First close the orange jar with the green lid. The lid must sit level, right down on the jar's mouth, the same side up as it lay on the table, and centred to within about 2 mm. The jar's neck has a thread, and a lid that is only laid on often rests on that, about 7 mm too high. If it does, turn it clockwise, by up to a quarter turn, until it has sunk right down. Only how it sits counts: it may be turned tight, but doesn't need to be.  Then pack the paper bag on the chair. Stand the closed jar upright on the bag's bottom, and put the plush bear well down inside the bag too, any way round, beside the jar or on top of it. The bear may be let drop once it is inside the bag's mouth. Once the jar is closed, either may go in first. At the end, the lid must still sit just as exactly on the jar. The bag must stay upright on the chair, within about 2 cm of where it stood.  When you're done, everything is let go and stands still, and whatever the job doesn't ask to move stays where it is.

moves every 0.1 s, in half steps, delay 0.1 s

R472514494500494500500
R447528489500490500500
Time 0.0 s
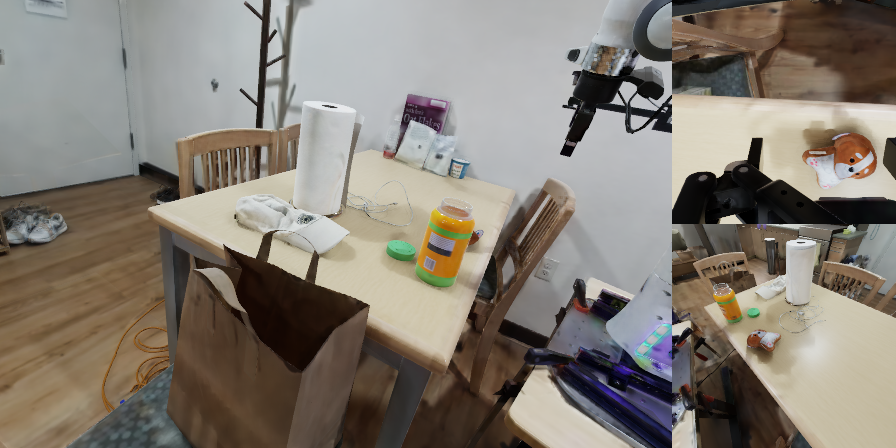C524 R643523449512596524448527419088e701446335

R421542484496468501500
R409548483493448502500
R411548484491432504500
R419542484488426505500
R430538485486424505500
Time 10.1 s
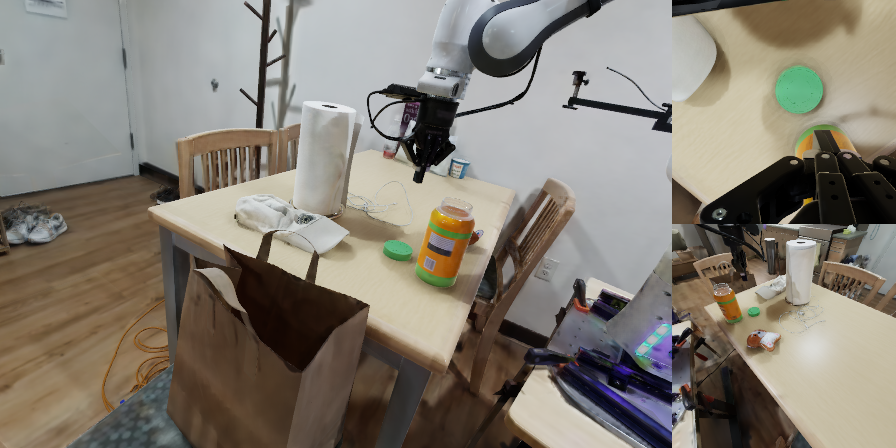C524 R557549432499600500595501531000e654431382

hold
hold
hold
hold
hold
R501526498500500500540
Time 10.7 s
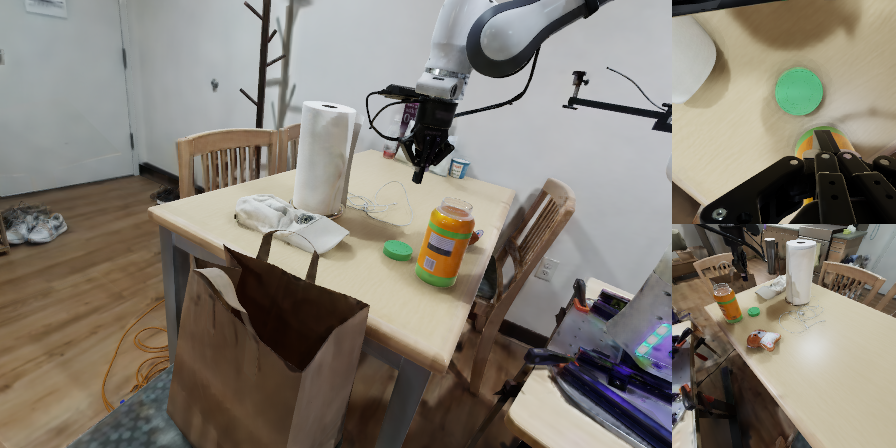C524 R557549432500600500595500531000e652431382

R501554496500500500540
R500594494501500498540
R496626493500500500540
R495640495502500499540
R497640497502498499540
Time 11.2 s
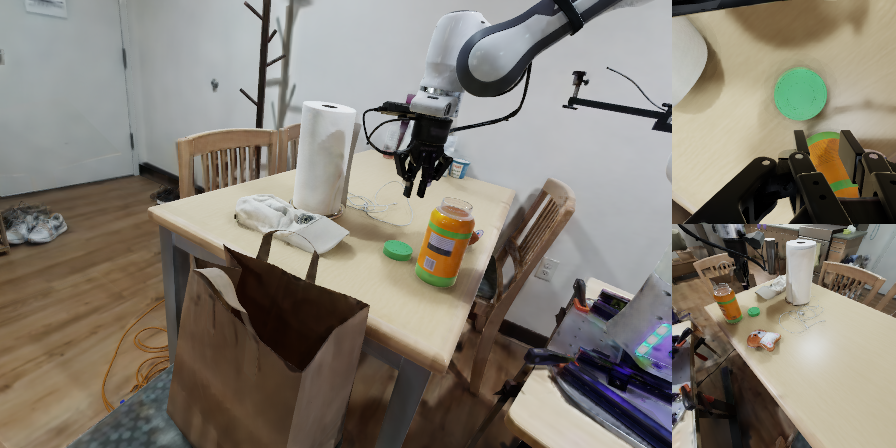C524 R557563431501600500595499530039e644434380

R496622499502498499540
R498606501502498501539
R498580506501500502530
R498562506501500504521
R498536506499500504511
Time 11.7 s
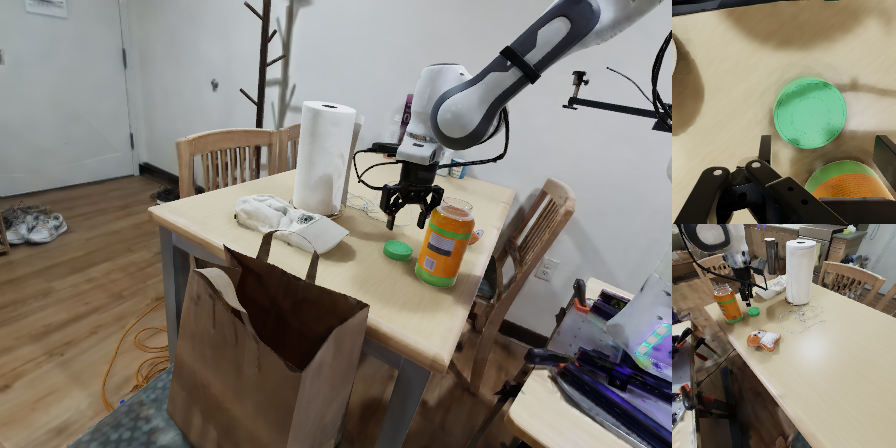C524 R557581431504600502595496530086e629440377

R497520503e493506517
R495508503
R495502503
R497500503
hold
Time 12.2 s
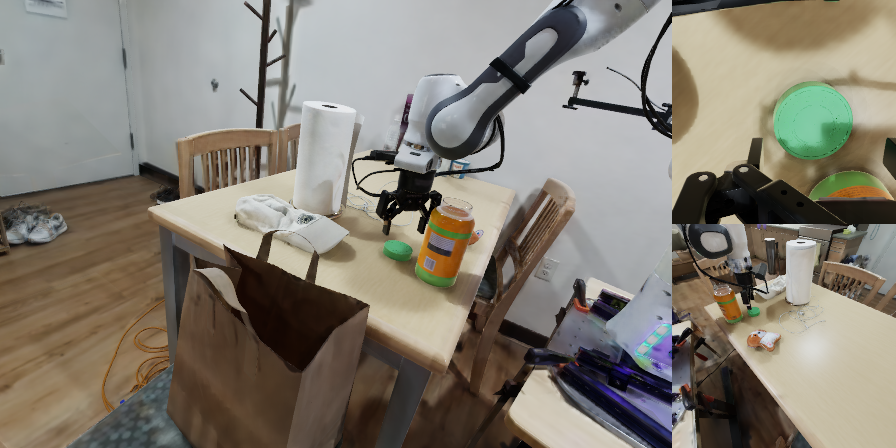C524 R557584431503600501595497530088e627441378

hold
hold
hold
R505498497
R505498497
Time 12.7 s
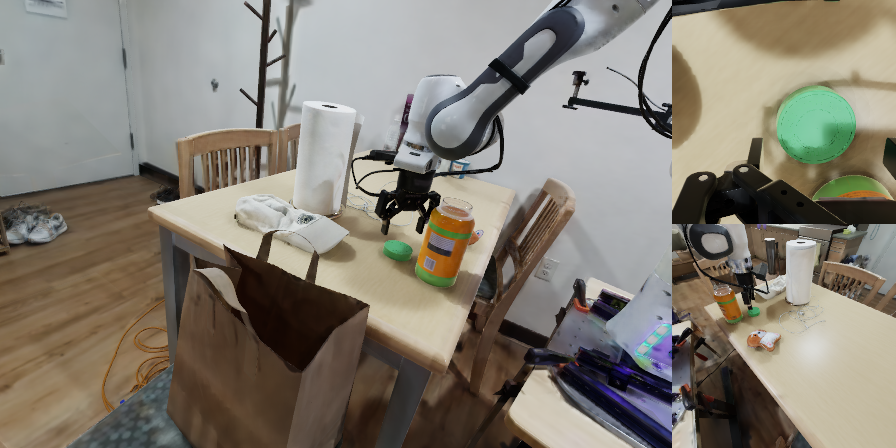C524 R556584432502600501595498530088e627441379

R505498497
R505498497
R505512497
R505526497498500501500
R504542499
R502552501
R499556504
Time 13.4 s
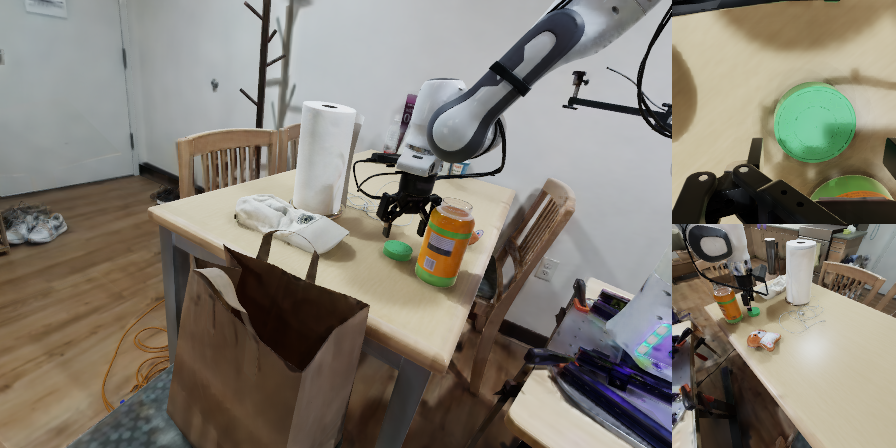C524 R558587431501600500595499531088e626442380

R496558505e462528518
R495552505e467526522
R494544507
R495530509
R495522509
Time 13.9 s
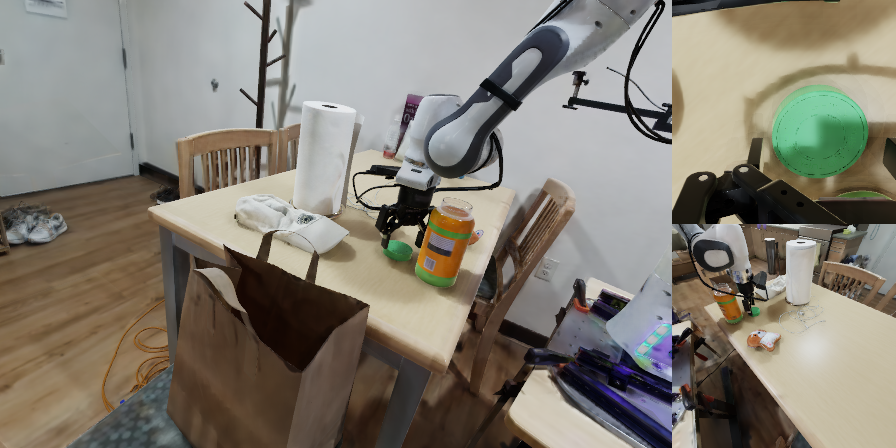C524 R558593430500600499595500531088e623444382

R493518509
R493516509
R493516509
R493516509
R493516509
R494512507
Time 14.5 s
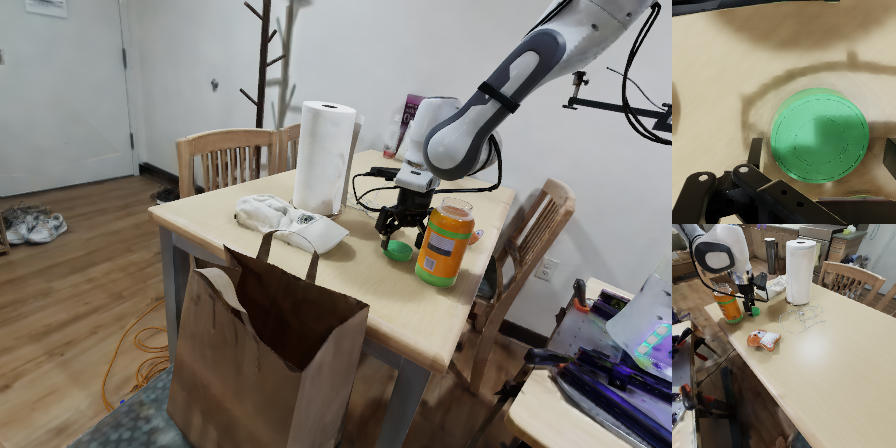C524 R558594431501600499595500531088e622445383

R495508505
R496504501
R498498499
R501496498
R501496496
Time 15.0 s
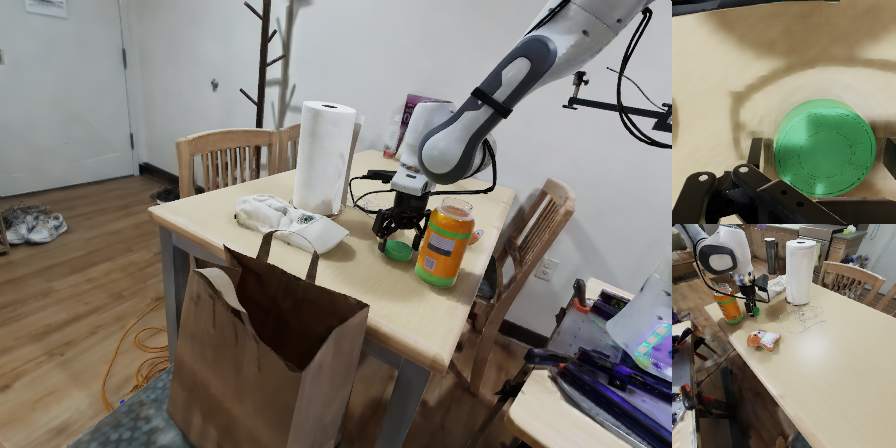C524 R557596432501600500595499531088e620447383

R503496497
R503496497
R503496497
R503496497
R503496497
R503496497
R503496497499500502460
R503496497499500502460
R503496497499500502460
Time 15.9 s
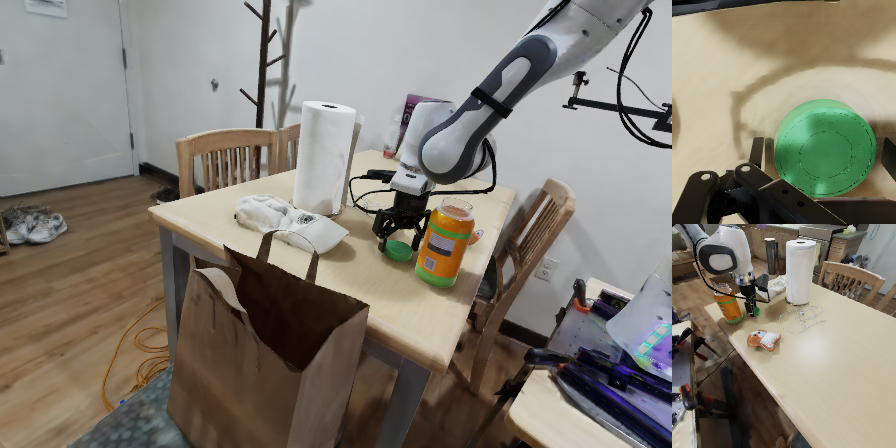C524 R557596432501600500595499530075e620446383

R503496497499500502460
R503498497499500502460
R503500497499500502460
R502500499499500502460
hold
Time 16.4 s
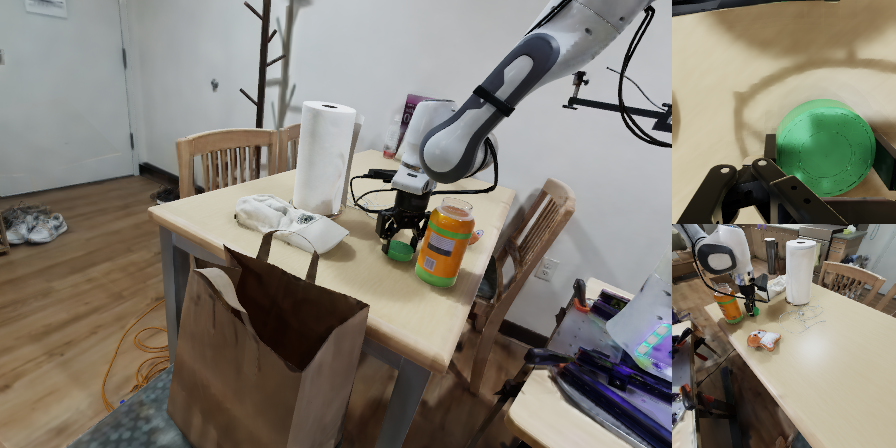C524 R557595431501600500595499530070e621446383

hold
hold
hold
hold
hold
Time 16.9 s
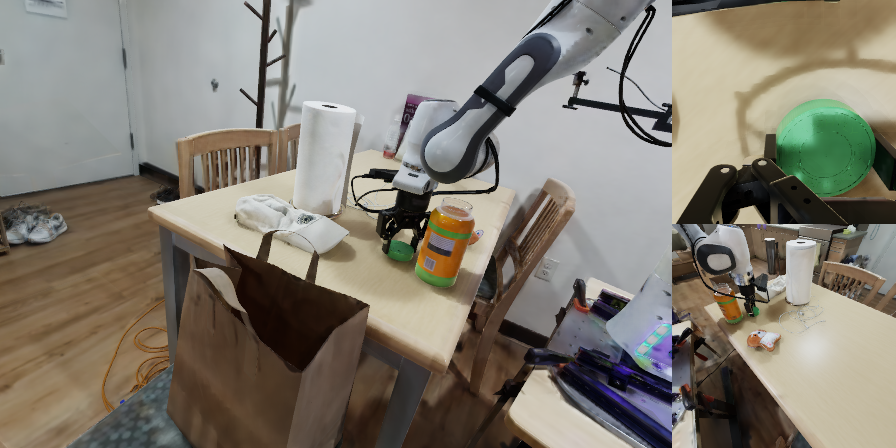C524 R557595431500600500595500530070e621446383

hold
hold
R500476500
R500452500
R500410500
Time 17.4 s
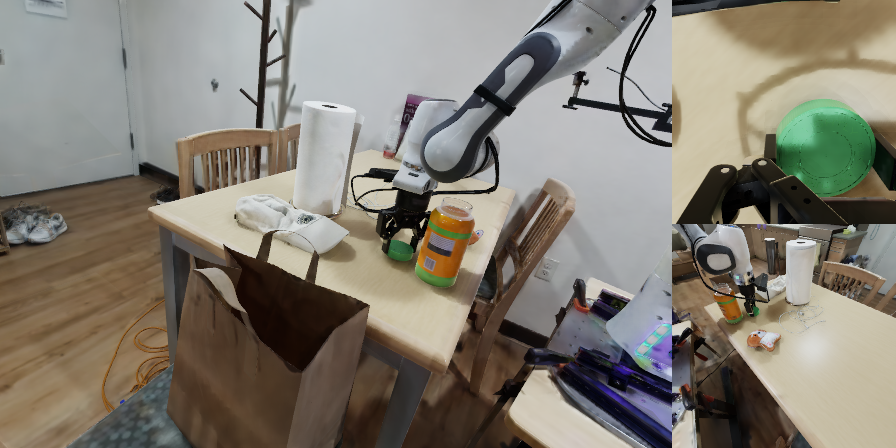C524 R557594431499600500595501530070e624444383

R506378500499498496490
R510344494499498496490
R513324491499498496490
R513314489499498496490
R515312492499498496490
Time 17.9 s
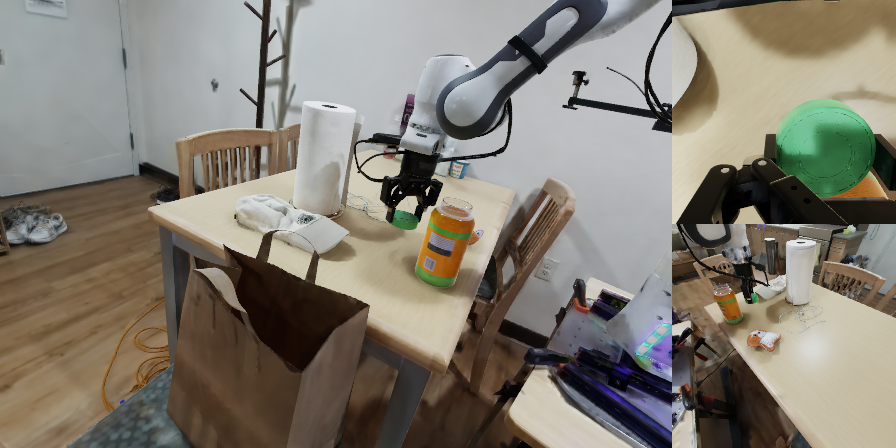C524 R556568432499600500594501535070e639436382

R520316487501498496490
R527320485501498496490
R553362457504498495490
R577400430504498495490
R588458414504500495490e625494483
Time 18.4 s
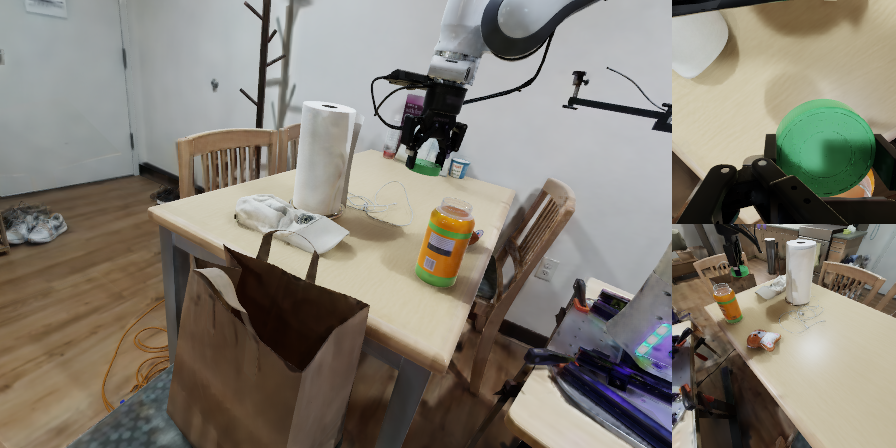C524 R561537425498600498592502539070e665430381

R595502406e614500480
R585532426504504495490
R573546446505504495490
R549546474505506497490
R530542490506506500490
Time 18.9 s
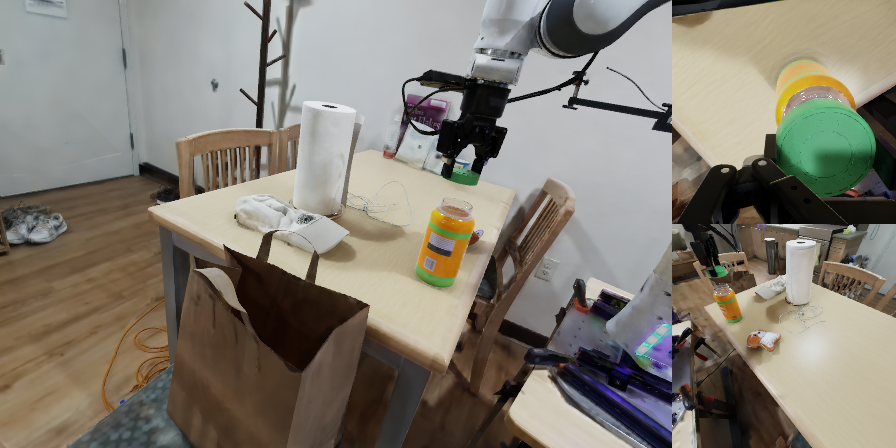C524 R574541411500600497591501541070e679430379

R513526504506506500490
R506512510506506500490
R501502513506506500490
R499498512506506500490
R499498512506506500490
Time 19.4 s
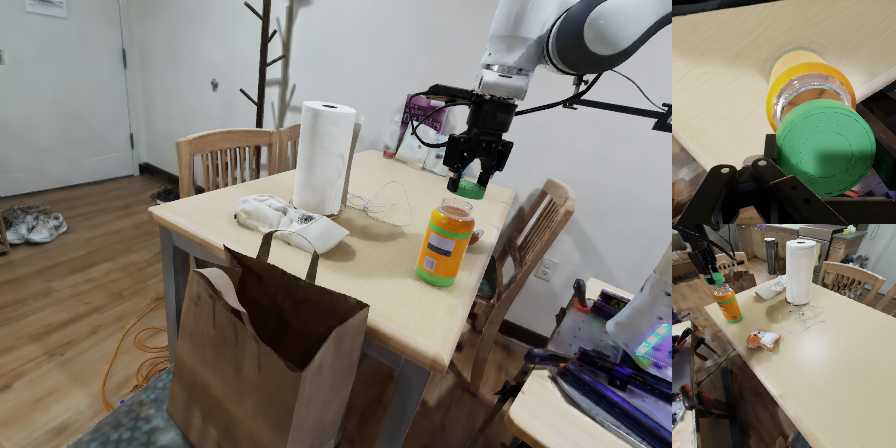C524 R575545410500600497591501541070e680430379

R499498512504506499490
R499498510504504499490
R500498508
R498498506
hold
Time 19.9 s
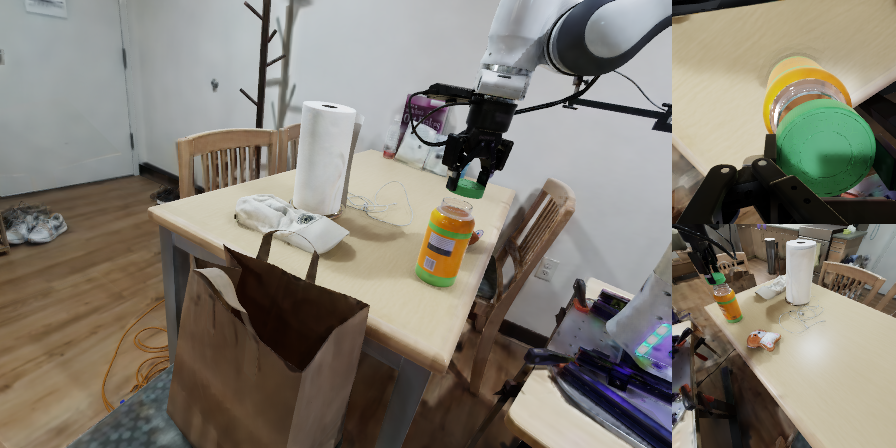C524 R576545411500600500592500539070e680430379

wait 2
R496512501
R493524502499500498490
R494536500
R496548501
R497552497
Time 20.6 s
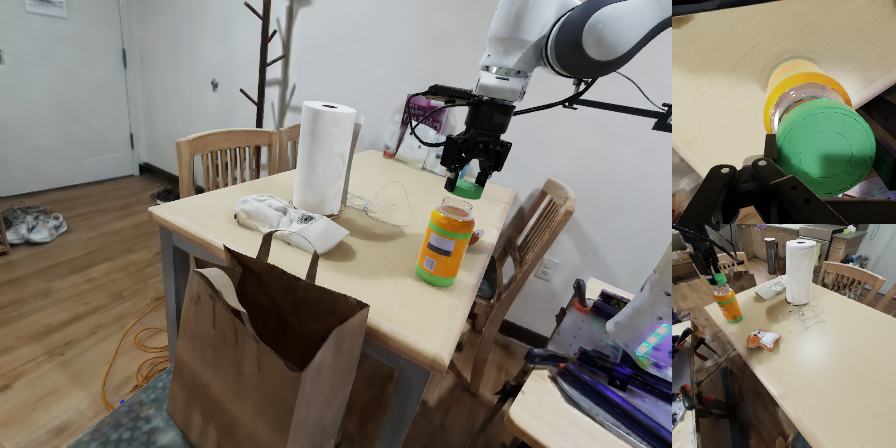C524 R575547412500600500592500538070e679430379

R497554497
R497546495
R495538495
R498528493
R498520493
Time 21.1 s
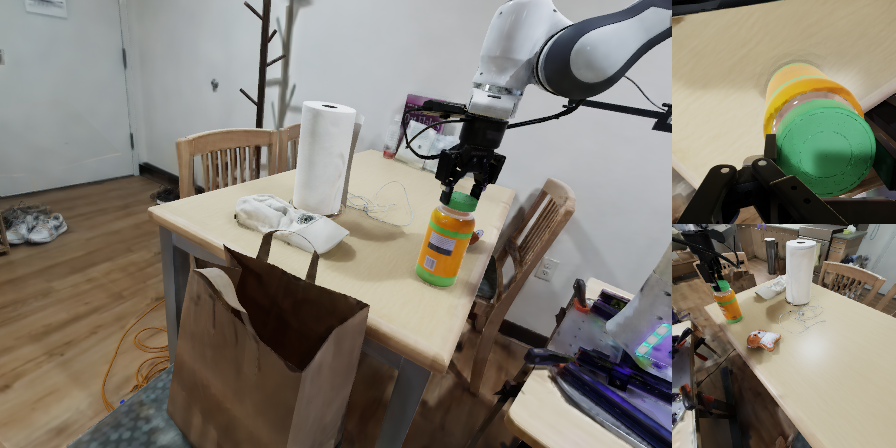C524 R575553412501600501592499538070e674429379

R498514493
R498512493
R498512493
R498510493
R497508495
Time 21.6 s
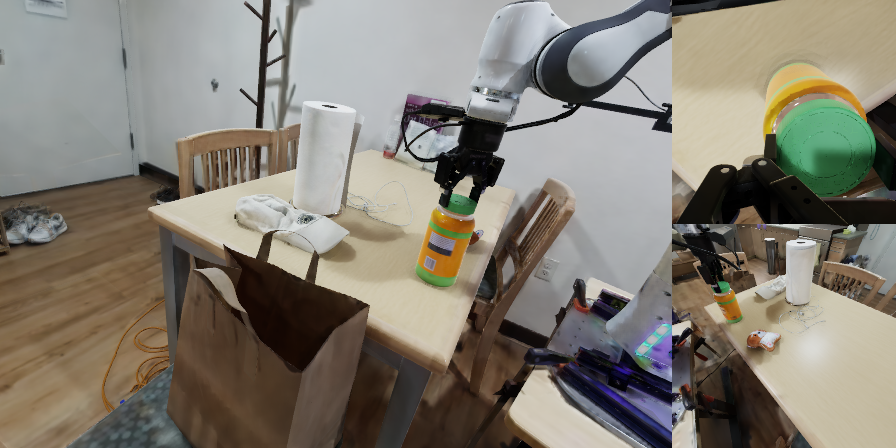C524 R575554412501600501593499538070e673429379

R499504498
hold
hold
hold
hold
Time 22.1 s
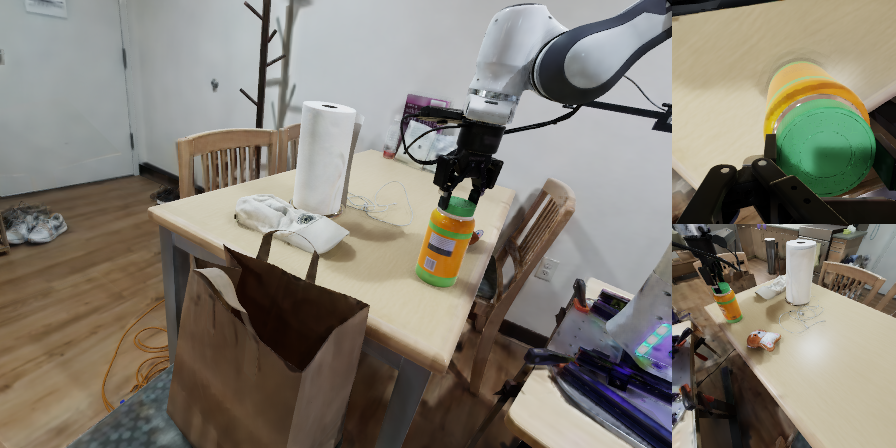C524 R575555411501600500592499539070e672429379

R500500500500524500490
R500500500500546500490
R500500500500582500490
R502500501502606499490
R502500501502622499490
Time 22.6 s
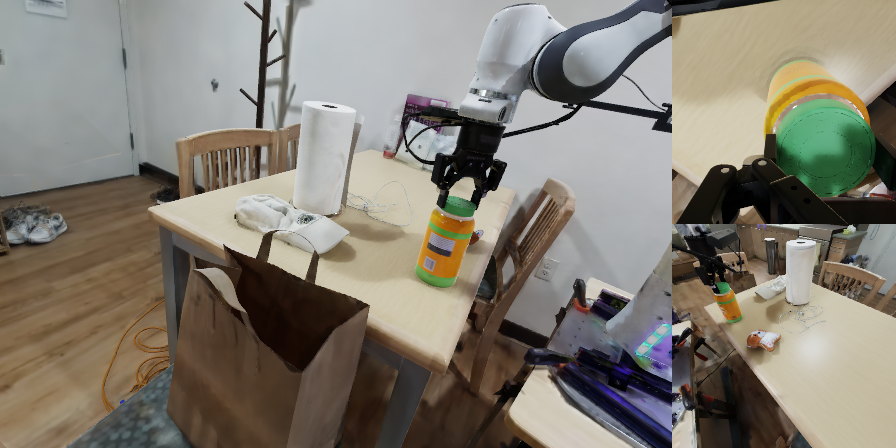C524 R575555411500600498600500508070e672429379

R502500501502628499490
R502500501502632499490
R501500502503634497490
R501500502503634497490
R501500502503634497490
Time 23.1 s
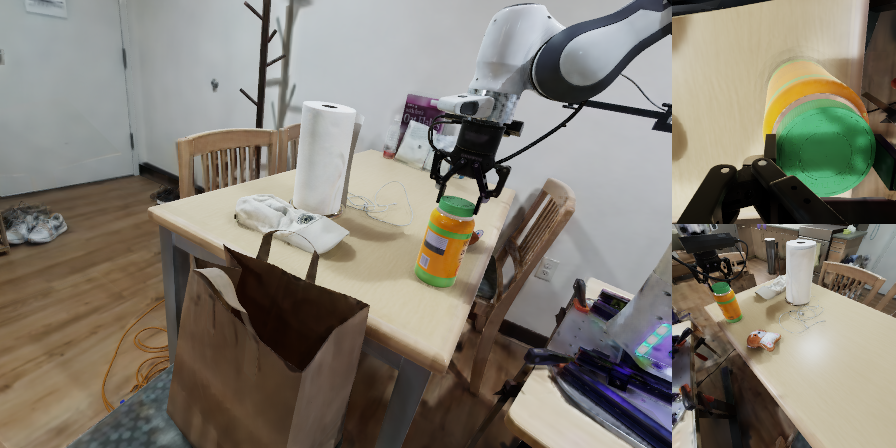C524 R574555411500600498574498432070e671429377

R501500502503634497490
R501500504503634497490
R501498504505618497490
R501498504505602497490
R501500502502568499490
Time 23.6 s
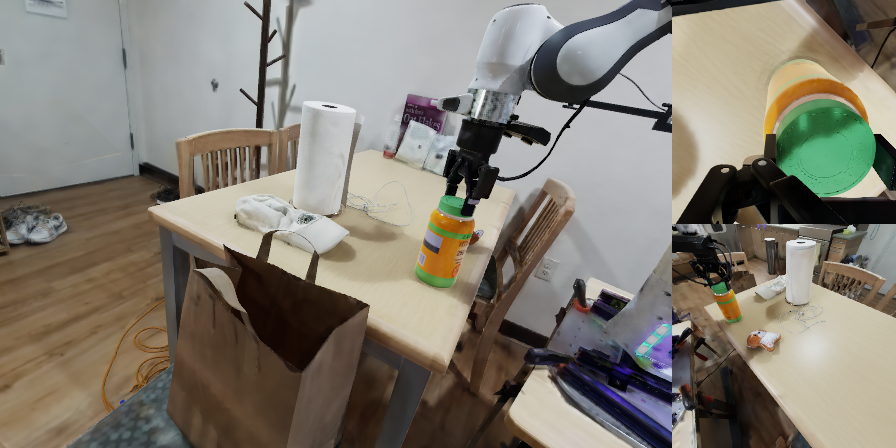C524 R574555411500600498505498400070e671429375

R501500504502540499490
R503500505502522499490
R503500505504512499490
R503500505504508499490
R503500505504506499490
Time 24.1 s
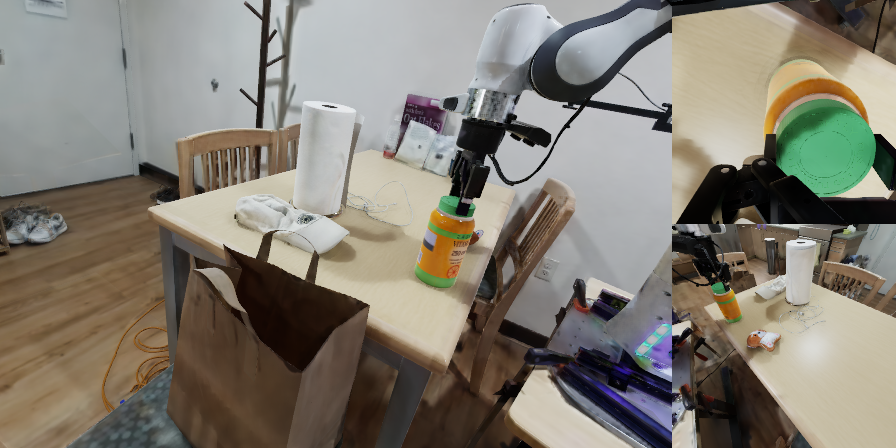C524 R574555411500600498489498401070e670429374

R503500505
R503500503
R501500502
hold
R503500503
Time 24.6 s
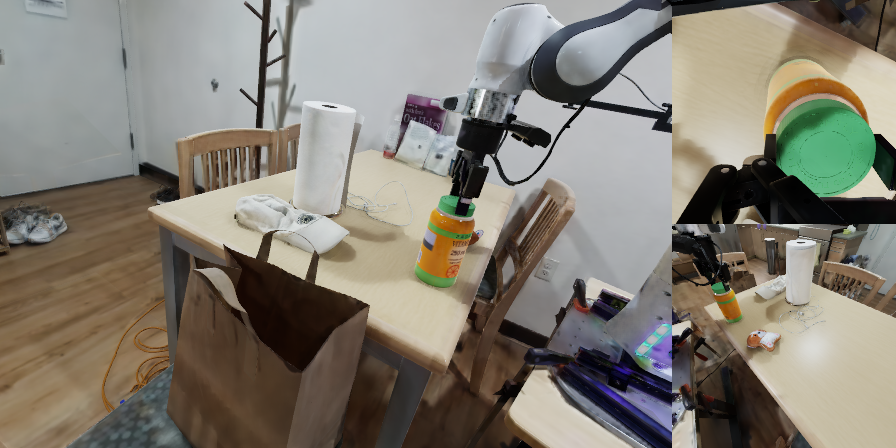C524 R574555411500600499487499401070e670429374

R503500503
R503500503
hold
hold
R504500501500500500514
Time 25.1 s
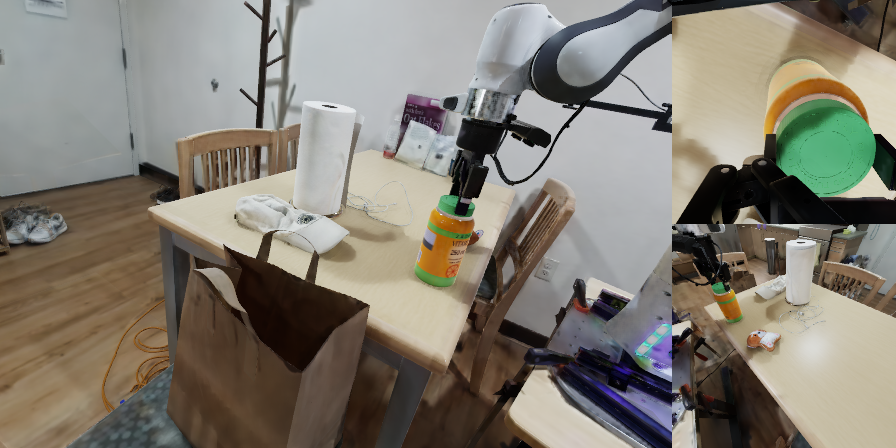C524 R574555411500600500488500401070e670429374

R504498501500500500514
R504498501500500500514
R502496501500500500509
R501490498497500487500
R501486496495500474500
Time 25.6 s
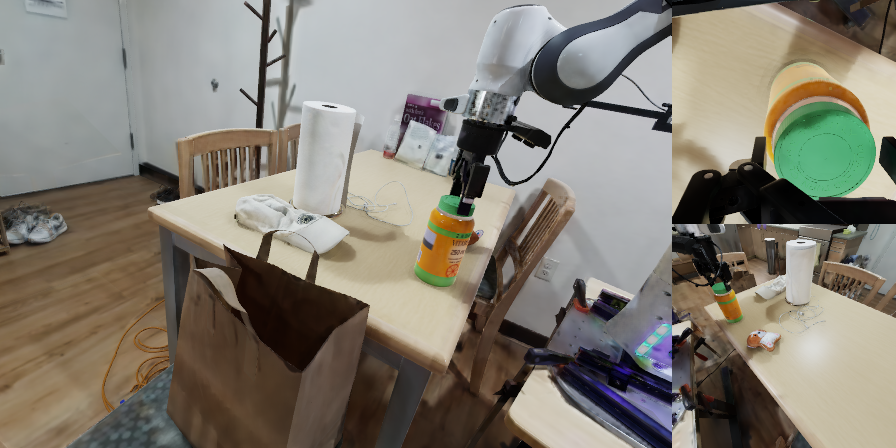C524 R575555412501600500488500401084e669429374

R501482496493500465500
R493482496494500461500
R487488496494500467500
R482494497494500476500
R483498495496500484500
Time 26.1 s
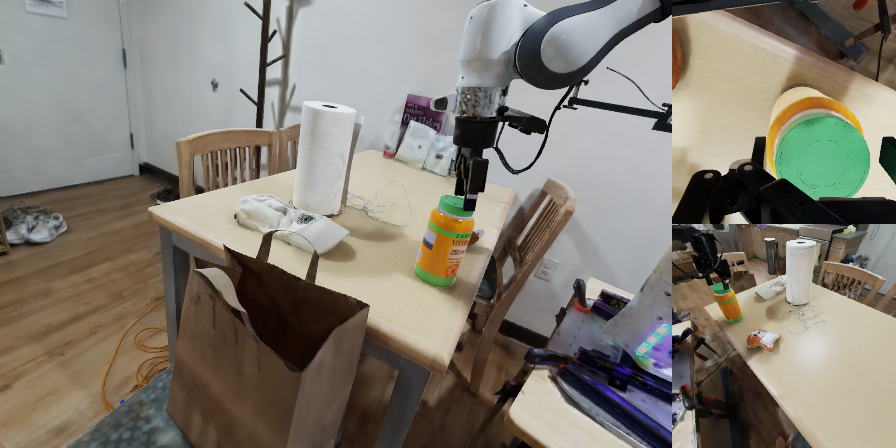C524 R578553412518598498487500401084e665429375

R487498496497500489500
R489496493498500491500
R489494493498500493500
R489494493
R491496495
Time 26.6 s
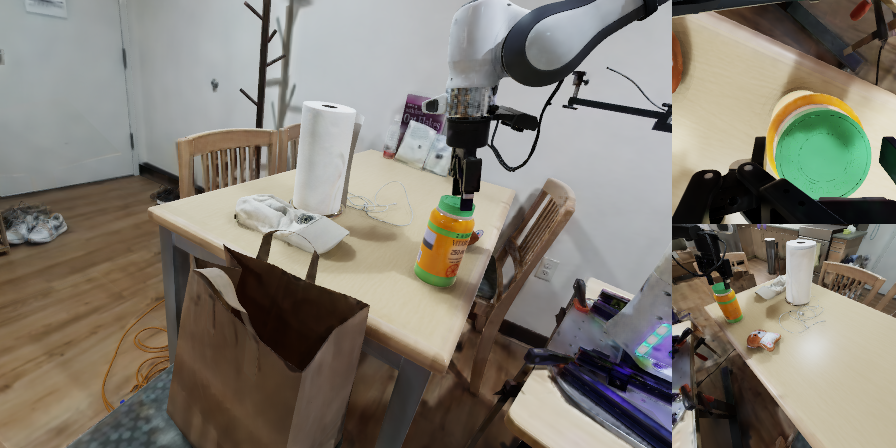C524 R576552411522598497487500401084e660430376

R495500496
hold
hold
hold
hold
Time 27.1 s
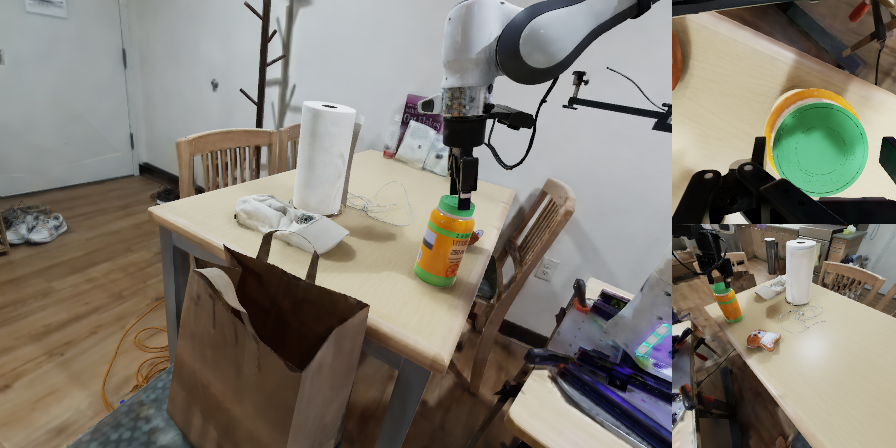C524 R576553411523597497487500401084e659430377

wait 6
R502498499499500502460
R502498499500500500460
R502498499500500500460
R502498501500500500460
R502500499500500500460
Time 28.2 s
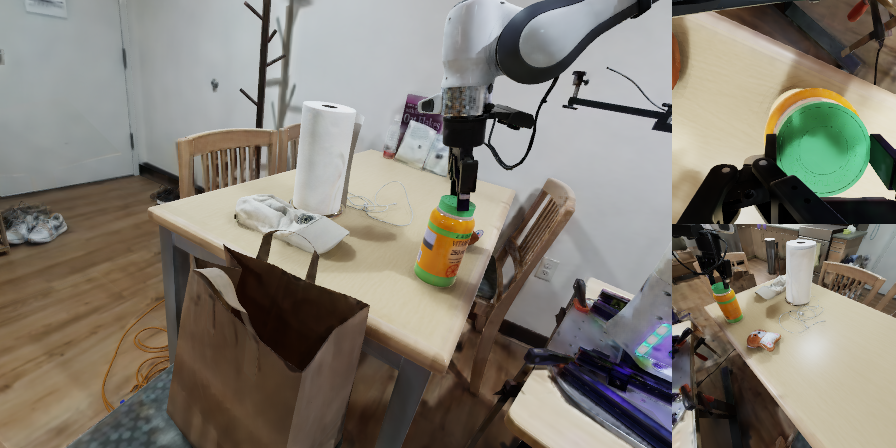C524 R575553411523597497487500401069e659430377

R502500499500500500460
R502500499500500500460
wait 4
R501478498
R499458498
R483430487
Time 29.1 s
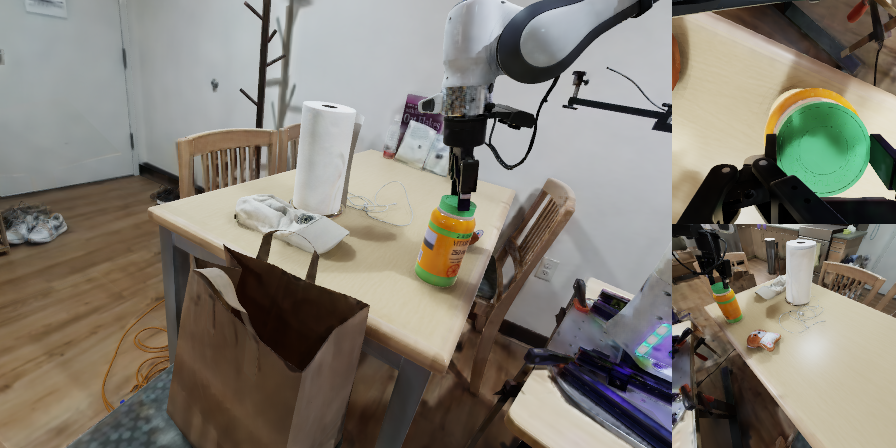C524 R576551411523597497487500401069e660430376

R467406476
R434396453499496502490
R407398433500494500490
R381414411500490500490
R364432400501488498490
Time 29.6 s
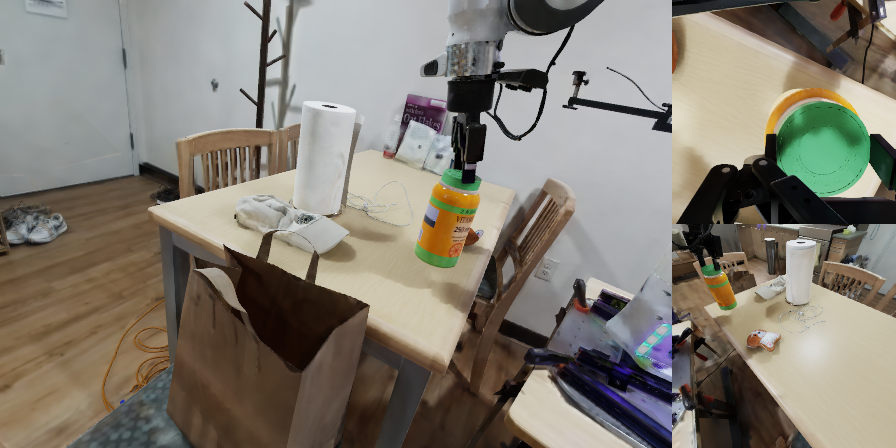C524 R565531399520598497491499400069e660430374

R350448396501488496490
R344460397500486494490
R339464399500486494490
R335466400500486494490
R335464400500488494490
